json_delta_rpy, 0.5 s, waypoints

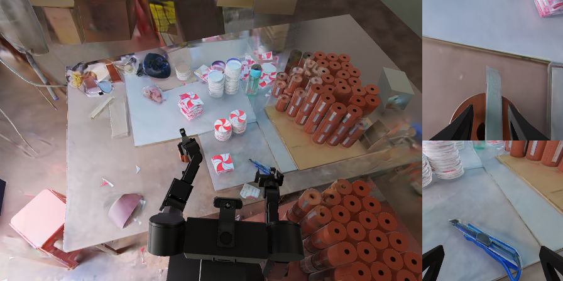R 438 -241 101, 93 -2 -37, -2 -100 0, 99. L 569 227 111, 57 33 -75, 50 -86 -1, 35. Camera -179 50 1384, 53 2 -85, 6 -100 2

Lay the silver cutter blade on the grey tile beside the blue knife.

{"left": {"position": {"x": -0.4, "y": -3.4, "z": -4.1}, "rotation": {"roll": -0.3, "pitch": 0.8, "yaw": -0.2}}}
